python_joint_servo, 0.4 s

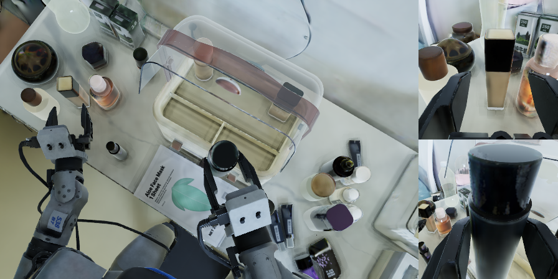R joints -62 -46 30 -49 93 34 -43, 250 51 287, 60 79 -11, 79 -61 -1, 41. L joints 25 21 23 -30 -34 7 29, 198 365 100, 76 63 -15, 64 -77 0, 52. Camera 164 17 863, 17 11 -98, 54 -84 0
right.servo_j([-1.076, -0.801, 0.524, -0.858, 1.619, 0.588, -0.751])
right.gripper.move(0.041)
left.servo_j([0.434, 0.370, 0.408, -0.520, -0.589, 0.114, 0.504])
left.gripper.move(0.052)

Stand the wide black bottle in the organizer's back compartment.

right.servo_j([-1.201, -0.443, 0.771, -0.414, 1.266, 0.539, -0.831])
right.gripper.move(0.029)
left.gripper.move(0.053)
